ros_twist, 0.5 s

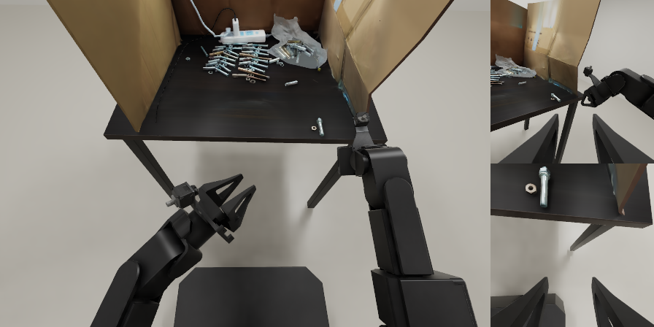R 522 -255 59, 57 -13 -81, 0 -99 15, 45. L 388 26 180, 67 -73 11, -73 -63 24, 35. Base. Camera 220 25 555, 50 0 -87, -1 -100 0

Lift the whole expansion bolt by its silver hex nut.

right_twist: {linear: {x: 0.000, y: 0.000, z: 0.000}, angular: {x: 0.00, y: 0.00, z: 0.00}}
right_gripper: {position: 0.046}
left_twist: {linear: {x: 0.000, y: 0.000, z: 0.000}, angular: {x: 0.00, y: 0.00, z: 0.00}}
left_gripper: {position: 0.035}
cmd_vel: {linear: {x: 0.046, y: 0.017}, angular: {z: -0.002}}
